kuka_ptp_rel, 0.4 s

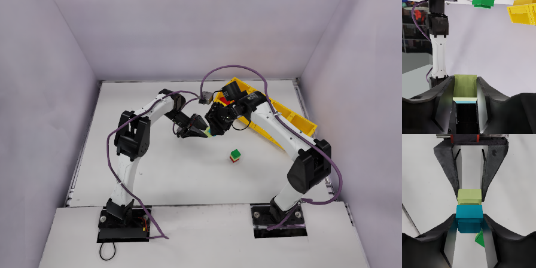R joints 31 94 88 -53 -25 -22, 296 -55 204, 19 60 -78, 88 -45 -13, 31. L joints -26 131 107 -76 63 -85, 306 -25 158, -46 -77 -45, 88 -46 -10, 31. Camera -171 6 947, 51 -1 -86, -2 -100 0

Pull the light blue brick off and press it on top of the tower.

R: PTP_REL {A1 -0.27, A2 0.49, A3 0.78, A4 -0.91, A5 -0.48, A6 -0.39}
R: GRIP(0.0)
L: PTP_REL {A1 0.05, A2 0.00, A3 -0.03, A4 0.02, A5 -0.05, A6 0.04}
L: GRIP(0.0)
